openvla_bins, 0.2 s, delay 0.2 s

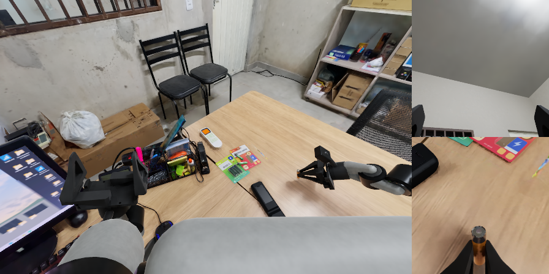R 352 137 615, -73 23 65, 36 -68 65, 9. L -175 38 289, 16 -85 -50, 96 1 28, 89. Base. Camera 602, -2 -70 -72

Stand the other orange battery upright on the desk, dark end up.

135 133 130 146 134 168 0 128 128 128 128 128 128 252 128 128 128
